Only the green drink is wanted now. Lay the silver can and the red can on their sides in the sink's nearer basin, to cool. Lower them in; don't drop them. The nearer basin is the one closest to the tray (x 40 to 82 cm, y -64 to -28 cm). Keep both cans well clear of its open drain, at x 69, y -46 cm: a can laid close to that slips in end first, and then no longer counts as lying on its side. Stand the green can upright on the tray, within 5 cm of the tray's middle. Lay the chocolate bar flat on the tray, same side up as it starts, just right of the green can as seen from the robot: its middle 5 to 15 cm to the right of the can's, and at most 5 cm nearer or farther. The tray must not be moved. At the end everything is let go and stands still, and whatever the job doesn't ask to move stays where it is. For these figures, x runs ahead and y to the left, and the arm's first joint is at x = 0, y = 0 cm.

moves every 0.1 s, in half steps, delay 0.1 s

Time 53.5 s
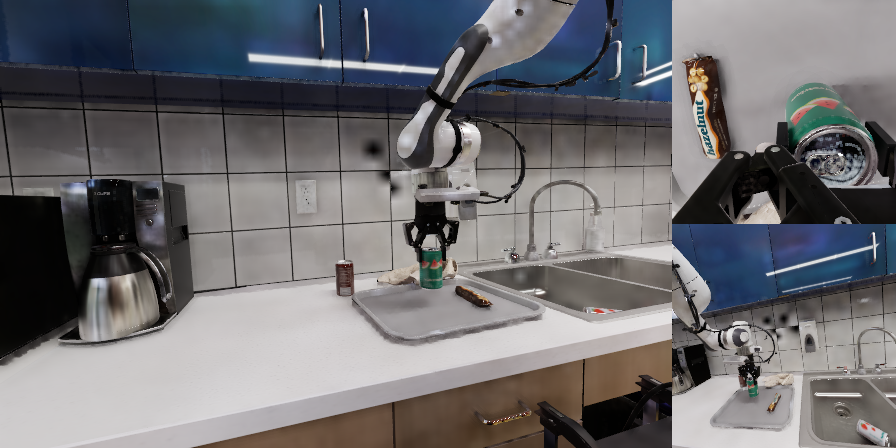C504 R562540423500600499400500496058e590415324

R521526501502502501490
R515528505
R514528509
R509520513
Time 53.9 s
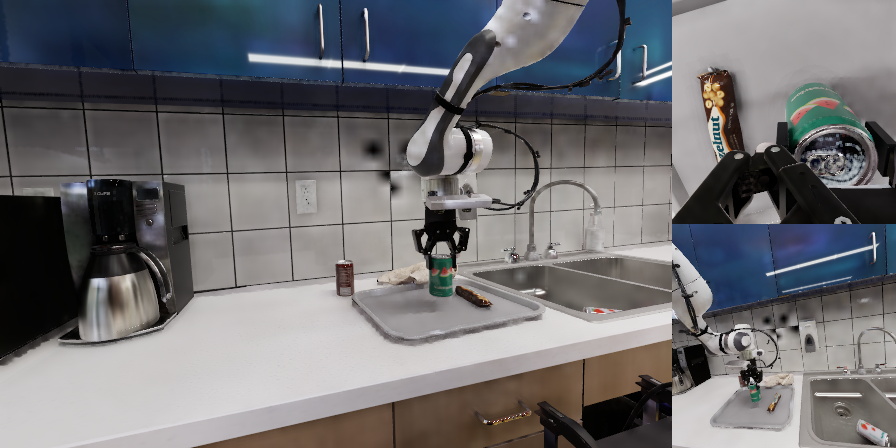C504 R565544421500600499400500498058e591415324

R503518517502500501490
R497518521
R494520522
R494522522
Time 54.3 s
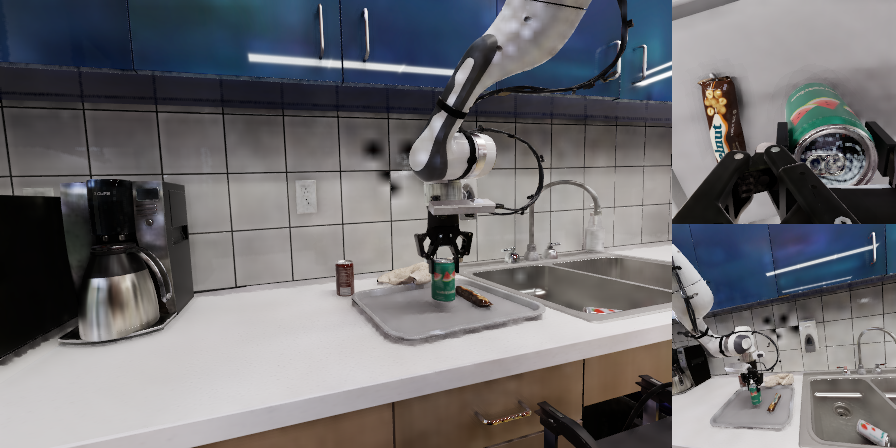C504 R566546420500600499400500498058e591415325

R492524523
R492524523
R492516523
R492510521
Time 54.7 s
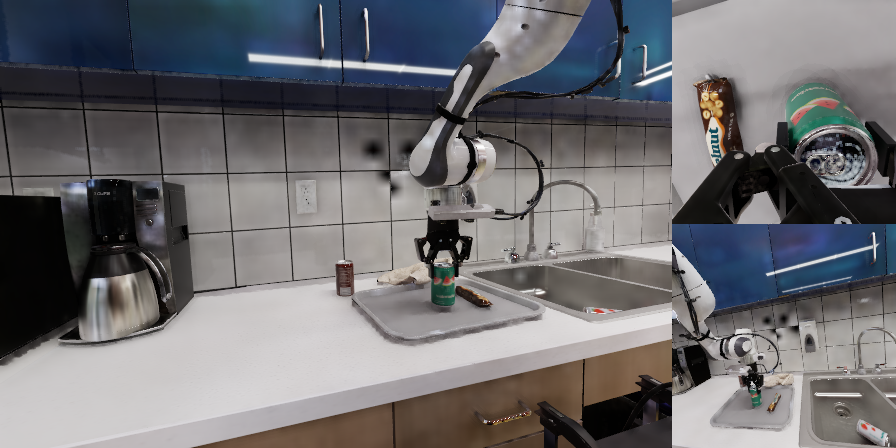C504 R566549420500600499400500498058e591416326

R492506521
R492502521
R492502521
R492502521
R492502521
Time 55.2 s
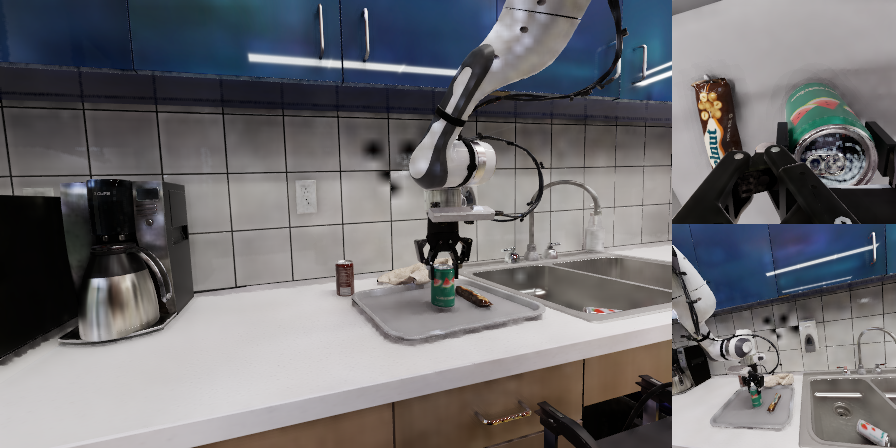C504 R566550420500600499400500498058e591416327

R493502519
R495502515
R498502508
hold
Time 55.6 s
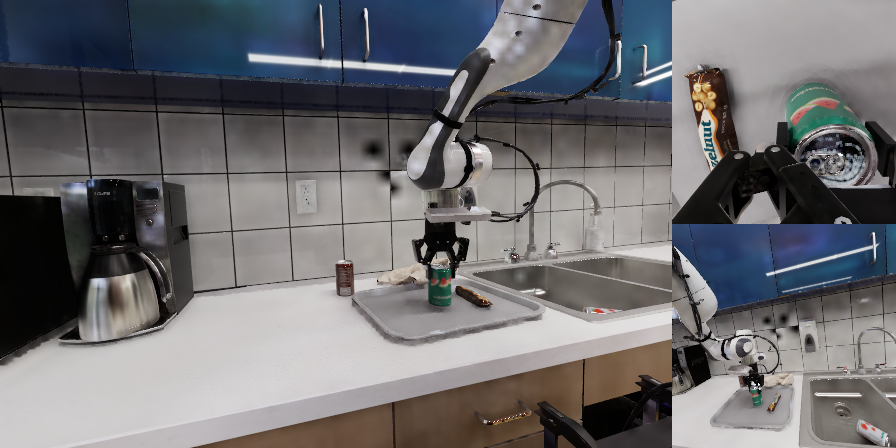C504 R565550423500600500400500498058e590417328

hold
R502498496
R503496495
R500496496
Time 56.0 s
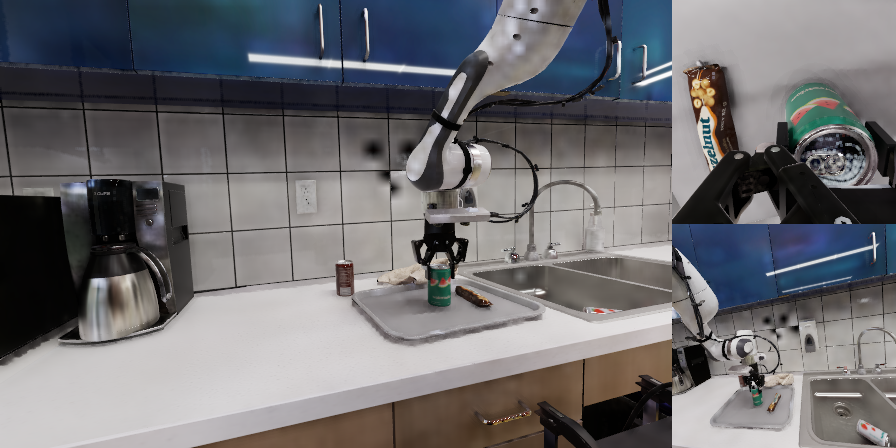C504 R565551423500600500400500498058e590417329

R500496496
R500496496
R501496494
R503496495
R502496496
R502496496
R501496498
R501496498
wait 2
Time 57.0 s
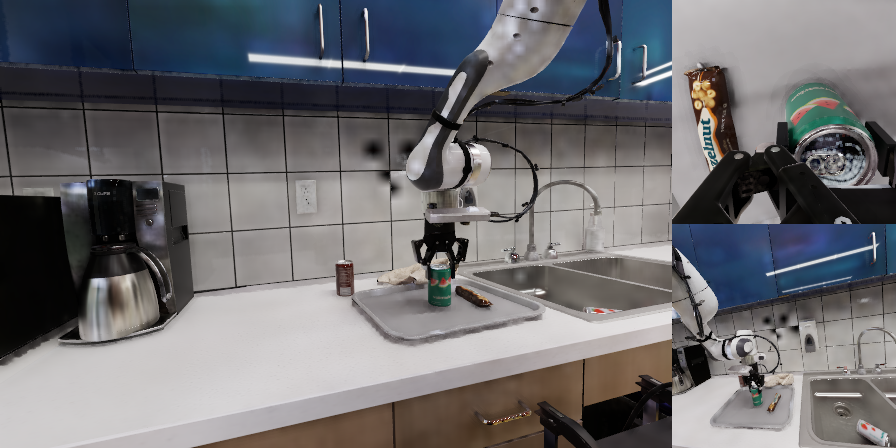C504 R565550423500600500400500498058e590417329

hold
hold
hold
hold
R501500498500502500528
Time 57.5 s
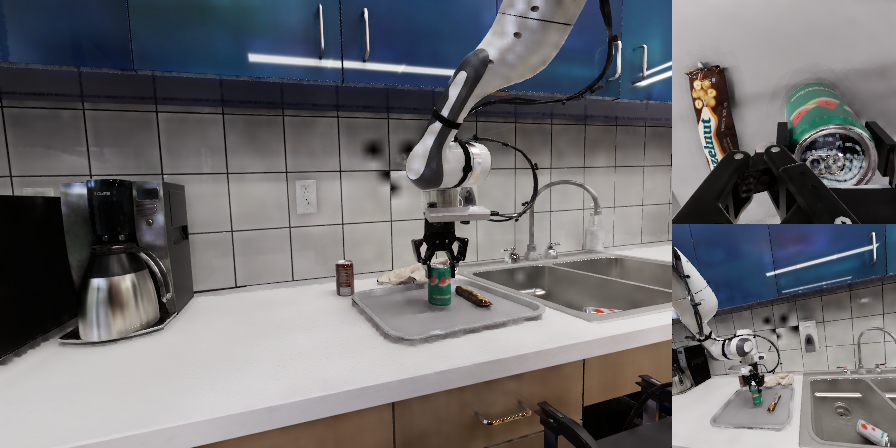C504 R565550423500600500400500498058e590417329

R501500498500502500528
R501498498500502500528
R501496498500502500520
R502480496500502500511
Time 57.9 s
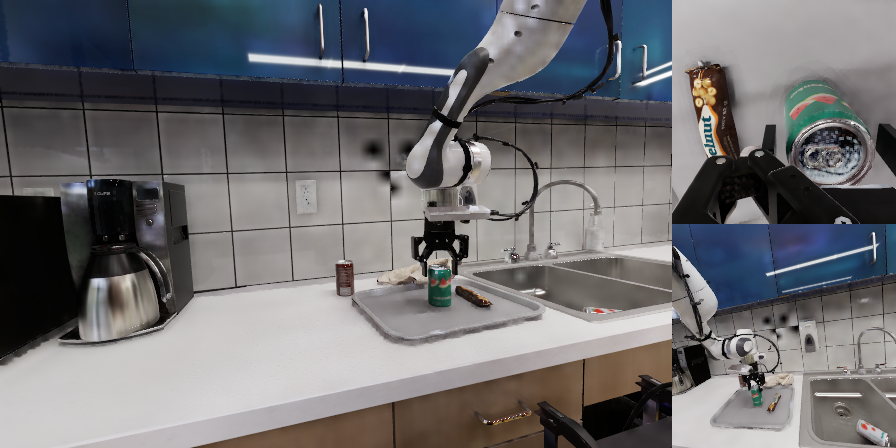C504 R565549423500600500400500498078e590417328

R502462496
R499440497505502498500
R496422498512504497500
R478422505521508497500
